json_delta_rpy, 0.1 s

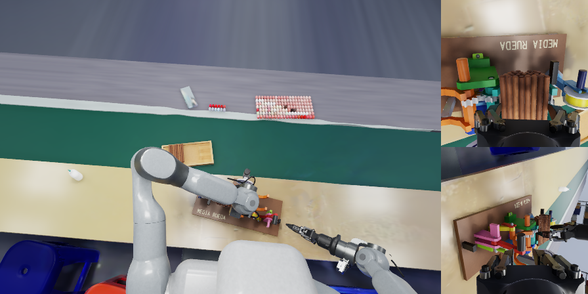R 253 -248 191, 40 78 -49, 8 50 86, 34. L 387 23 136, 29 22 -93, 16 95 27, 80. Camera 69 37 1256, 44 2 -90, 8 -100 1

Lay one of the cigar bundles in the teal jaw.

{"right": {"grip": 0.39}, "left": {"position": {"x": -0.8, "y": 0.0, "z": 0.0}, "rotation": {"roll": 0.0, "pitch": 0.3, "yaw": -0.4}, "grip": 1.00}}
